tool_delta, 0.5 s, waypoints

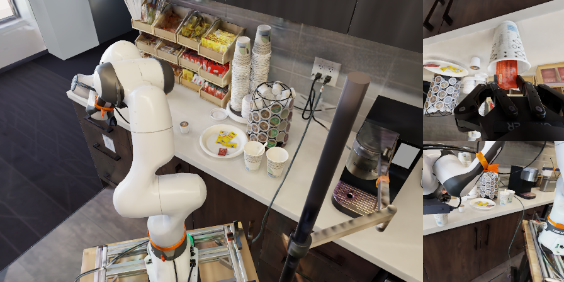R -314 886 1195, 61 67 43, -59 2 81, 46. Camera 1022, 0 67 74, 100 0 0

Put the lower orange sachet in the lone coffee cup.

R516502514498502500460
